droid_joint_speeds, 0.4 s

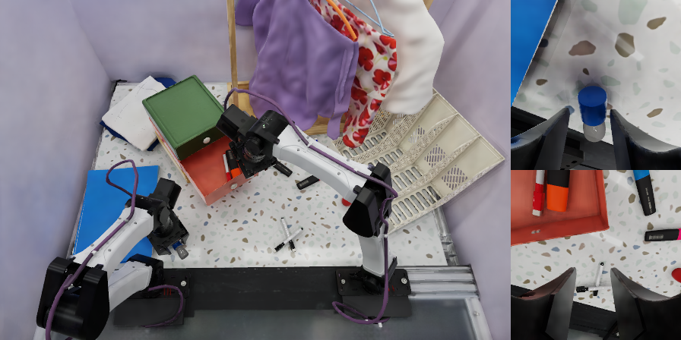R joints 53 115 115 -72 14 23, 273 16 184, 37 8 -93, 45 -89 10, 40. L joints -16 61 26 -52 -5 -53, 111 257 24, 8 7 -99, 60 -80 -1, 44. Camera -157 31 973, 48 -1 -88, -1 -100 1

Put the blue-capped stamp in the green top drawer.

[-0.04, -0.33, -0.67, 0.29, 0.29, 0.55, 0.52, -0.02, 0.02, -0.01, -0.02, -0.01, -0.02, 0.48]
